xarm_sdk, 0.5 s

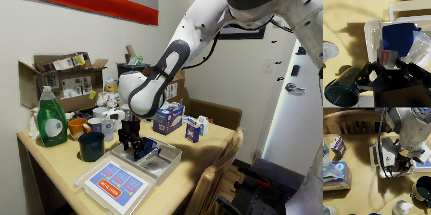R 600 111 30, 0 -1 -100, -100 -5 0, 61. Camera 127 490 451, 61 -73 -32, -76 -65 5
arm.set_servo_cartesian([599.7, 110.9, 29.8, -179.8, -0.4, -87.3])
arm.set_gripper_position(575)

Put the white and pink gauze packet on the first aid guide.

arm.set_servo_cartesian([585.9, 149.3, 96.8, -179.6, 2.4, -86.4])
arm.set_gripper_position(478)
